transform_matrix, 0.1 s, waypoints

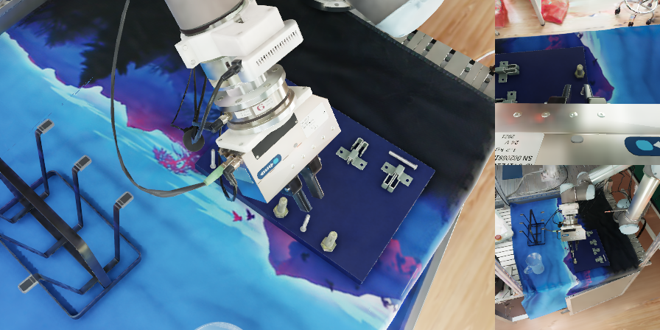R 397 268 91, -1 64 -77, 100 0 0, 18. Camera 704 390 725, -39 -30 -87, -68 73 5
matrix: -0.001 1.000 -0.005 0.397 0.771 0.004 0.637 0.268 0.637 -0.003 -0.771 0.091; gripper: 0.018

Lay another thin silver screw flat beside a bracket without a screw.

matrix: 0.001 1.000 -0.002 0.404 0.770 0.001 0.638 0.267 0.638 -0.002 -0.770 0.092; gripper: 0.019
